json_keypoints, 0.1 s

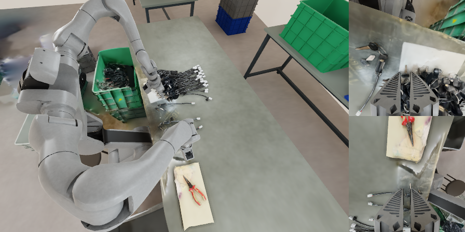R 413 -234 122, -2 21 -98, -100 -7 0, 22. L 423 228 20, 20 11 -97, -28 96 5, 31. Camera 302 -506 949, 15 49 -86, 96 -29 1
{"right": {"points": [415.1, -259.4, 239.3, 433.9, -232.3, 122.0, 391.8, -235.4, 122.1]}, "left": {"points": [399.0, 215.0, 136.7, 415.8, 252.8, 21.2, 429.9, 204.1, 18.5]}}

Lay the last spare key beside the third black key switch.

{"right": {"points": [416.3, -259.6, 244.2, 436.0, -236.8, 126.1, 393.6, -239.9, 126.1]}, "left": {"points": [400.8, 215.2, 135.5, 417.9, 253.7, 20.1, 432.5, 203.5, 17.4]}}
